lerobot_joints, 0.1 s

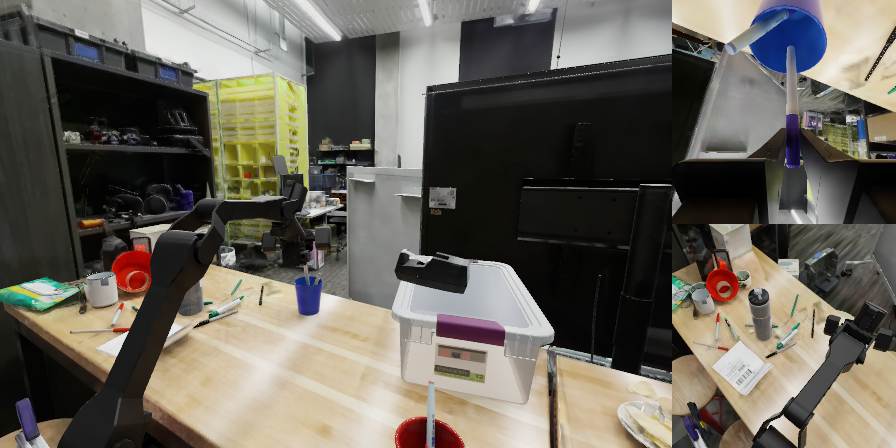R joints 11 127 120 -31 -8 166, 603 138 189, 74 28 -61, -43 90 -11, 10. Camera -113 -427 442, 83 52 -19, 53 -85 0
{"j1.pos": 10.7, "j2.pos": 127.0, "j3.pos": 120.1, "j4.pos": -31.2, "j5.pos": -7.6, "j6.pos": 166.1, "grip.pos": 11}

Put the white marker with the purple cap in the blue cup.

{"j1.pos": 10.6, "j2.pos": 127.0, "j3.pos": 118.0, "j4.pos": -29.3, "j5.pos": -8.0, "j6.pos": 165.4, "grip.pos": 0}
